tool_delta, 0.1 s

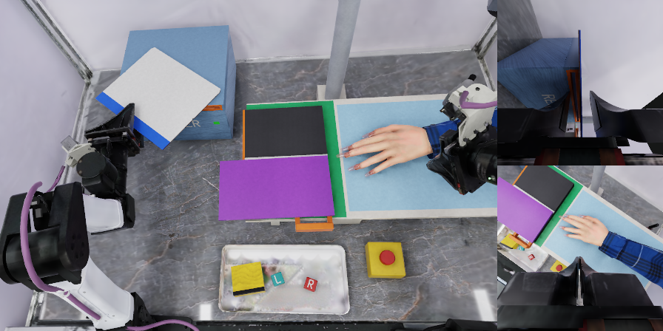R 260 579 275, -44 64 64, 82 0 57, 0. L -334 677 475, -10 -1 100, 1 -100 -1, 39. Camera 835, -9 89 44, 100 10 0

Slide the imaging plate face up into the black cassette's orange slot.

R500500500 L500500500500500500495
